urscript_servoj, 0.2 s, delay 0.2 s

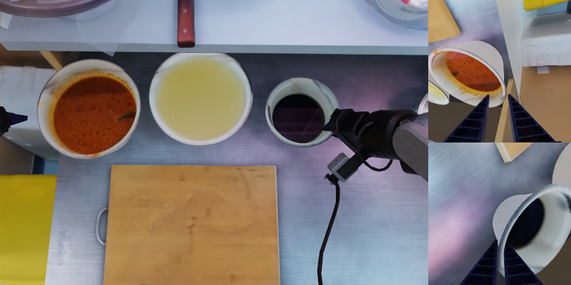R joints -75 -74 88 -87 71 -36 -37, 470 -248 81, 23 38 -90, 48 76 44, 11. L joints -71 92 -78 -77 -52 -56 109, 453 393 180, 25 -31 -92, 23 94 -26, 32. Camera 195 -4 973, 26 1 -97, 2 -100 0
servoj([-1.3150, -1.2960, 1.5321, -1.5165, 1.2358, -0.6352, -0.6478]) # right
rq_move(228) # right
servoj([-1.2415, 1.5974, -1.3530, -1.3400, -0.9096, -0.9718, 1.8981]) # left
rq_move(177) # left

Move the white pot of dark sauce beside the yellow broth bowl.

servoj([-1.3050, -1.2439, 1.5354, -1.4511, 1.2342, -0.6242, -0.6566]) # right
rq_move(167) # right
rq_move(175) # left
